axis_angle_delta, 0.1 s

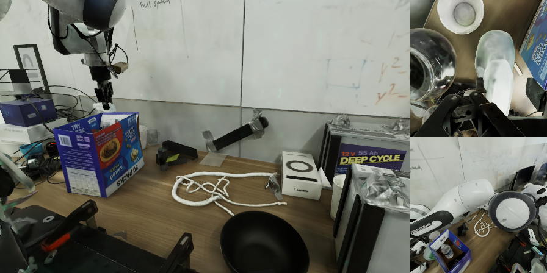R 609 530 247, 9 5 -99, -84 -54 -11, 52. Camera 1 -245 416, 84 42 -34, 44 -90 -3

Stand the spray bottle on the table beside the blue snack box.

position: 0.2 0.9 -1.6; rotation: 0.68 -0.54 -0.50 1.8; gripper: 5.2
